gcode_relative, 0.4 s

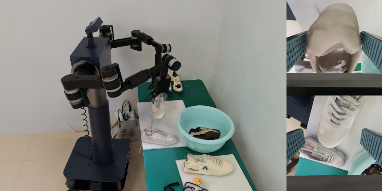R 450 -116 243, -9 16 -98, 86 51 0, 82. L 435 41 166, 4 -37 -93, 100 9 0, 74. Camera 491 -1561 1277, -8 82 -56, 99 10 0

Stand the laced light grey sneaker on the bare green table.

T1 G91 G1 X-5.9 Y48.3 Z1.2 A5.6 B3.4 C-24.5 S84.4
T2 G91 G1 X0.0 Y0.0 Z0.0 A0.0 B0.0 C0.0 S33.5
